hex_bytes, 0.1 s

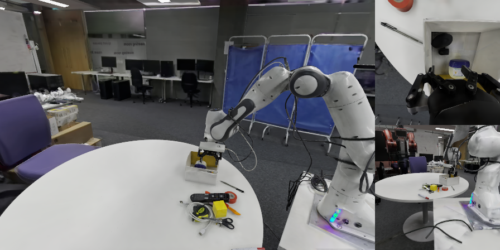R 149 617 929, -3 100 -1, -98 -2 18, 82. Camera 681, 1 37 93, 100 -4 0

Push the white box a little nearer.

7FD805800800800800106
